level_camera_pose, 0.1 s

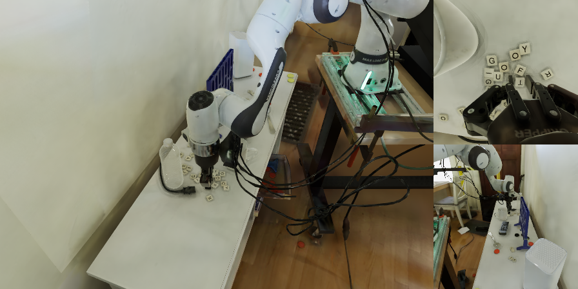R -37 810 662, 2 100 2, -14 2 -99, 31. Camera 825, -1 69 72, 100 1 0
R491703415502600502486502401031

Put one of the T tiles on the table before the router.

R490703415500600501486501401031
